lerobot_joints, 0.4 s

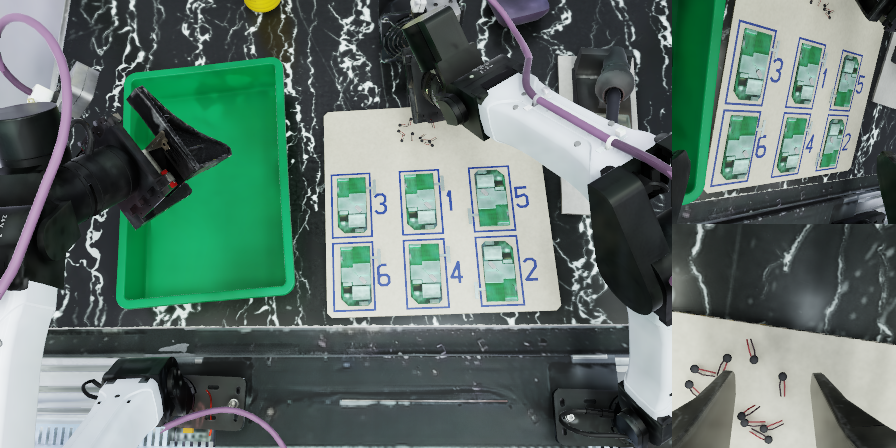R joints 32 122 89 -21 11 17, 444 -48 52, 59 15 -79, 21 -98 -2, 34. L joints 4 57 59 -48 26 -37, 256 231 245, 66 -38 -65, 24 -71 66, 87. Camera 3 11 850, 29 9 -95, 4 -100 -8
{"right_j1.pos": 32.4, "right_j2.pos": 122.0, "right_j3.pos": 88.5, "right_j4.pos": -21.0, "right_j5.pos": 10.9, "right_j6.pos": 17.3, "right_grip.pos": 39, "left_j1.pos": 4.1, "left_j2.pos": 56.9, "left_j3.pos": 59.3, "left_j4.pos": -48.3, "left_j5.pos": 25.7, "left_j6.pos": -36.8, "left_grip.pos": 99}

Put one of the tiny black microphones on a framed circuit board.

{"right_j1.pos": 32.8, "right_j2.pos": 122.2, "right_j3.pos": 87.6, "right_j4.pos": -19.9, "right_j5.pos": 12.1, "right_j6.pos": 18.0, "right_grip.pos": 38, "left_j1.pos": 4.3, "left_j2.pos": 56.4, "left_j3.pos": 60.2, "left_j4.pos": -47.4, "left_j5.pos": 27.7, "left_j6.pos": -36.0, "left_grip.pos": 99}
